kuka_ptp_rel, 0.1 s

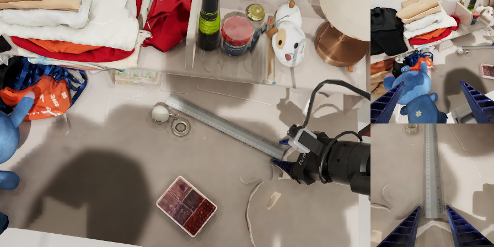R joints -62 -60 98 -71 9 -27 -23, 411 -185 11, 25 67 -70, 94 -35 1, 49. L joints 65 51 68 -129 125 52 135, 247 421 343, 76 -30 -58, -36 -93 2, 103. Camera 150 2 882, 33 5 -94, 14 -99 0

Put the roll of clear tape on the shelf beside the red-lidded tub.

R: PTP_REL {A1 -2.14, A2 -2.37, A3 1.16, A4 -4.10, A5 0.41, A6 1.49, A7 1.66}
R: GRIP(49.6)
